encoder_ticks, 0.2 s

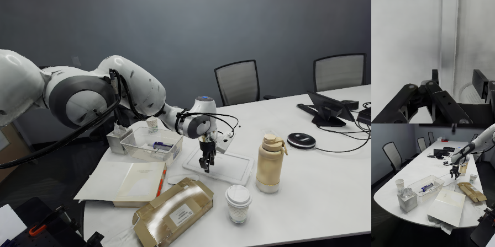R joints -20 68 4 -68 -6 137 -106, 703 -212 57, 0 0 -100, -100 -2 0, 49. Camera 118 -520 653, 72 51 -47, 52 -85 -12
1821,2827,2094,1274,1976,3603,843,49

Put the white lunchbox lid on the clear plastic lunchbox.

1823,2828,2092,1274,1972,3602,846,49
